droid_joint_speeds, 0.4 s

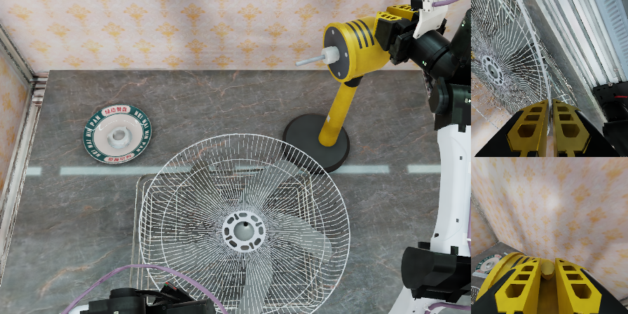R joints -6 112 132 -32 -35 -7, 540 -264 458, 86 49 -16, 50 -87 0, 17. L joints -79 69 72 -79 -14 44, 73 89 205, 28 -18 -94, -79 51 -34, 4. Camera -27 -4 1029, 44 0 -90, 2 -100 1

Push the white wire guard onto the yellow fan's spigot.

[0.00, 0.00, -0.01, 0.00, 0.00, 0.00, 1.00, 0.00, 0.00, -0.01, 0.00, 0.00, 0.01, 1.00]
